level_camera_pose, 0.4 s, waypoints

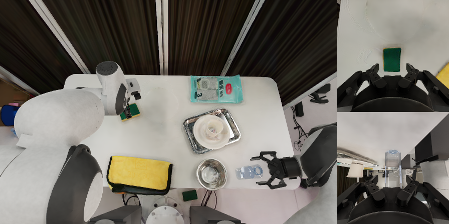R 366 800 70, -93 35 -8, 9 1 -100, 85. L -200 825 367, -1 100 0, 39 1 -92, 85. Camera 896, 1 92 39, 100 -1 0
R591700268407535492509501400085 L450706342499600500539501408085

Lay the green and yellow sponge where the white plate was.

R605697267406534491509500400085 L450715343500600500539500408085
